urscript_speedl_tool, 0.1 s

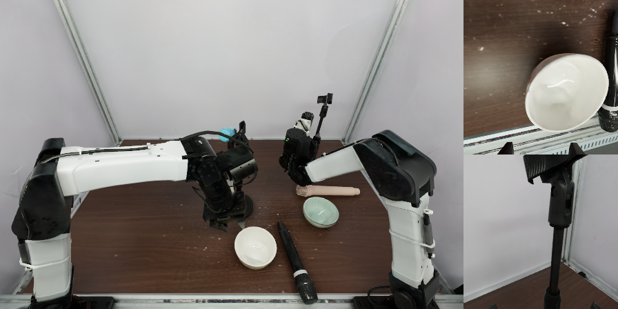R 281 443 670, 57 -2 82, 82 -5 -57, 66. L 7 503 329, 29 96 -2, 96 -29 1, 42. Camera 645, 0 63 78, 100 0 0

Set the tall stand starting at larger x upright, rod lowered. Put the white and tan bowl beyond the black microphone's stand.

speedl(in_tool([0.002, 0.015, 0.009, -0.14, -0.06, 0.06]), a=5) # right
rq_move(76) # right
speedl(in_tool([-0.019, 0.011, 0.013, 0.10, 0.02, 0.04]), a=5) # left
rq_move(144) # left
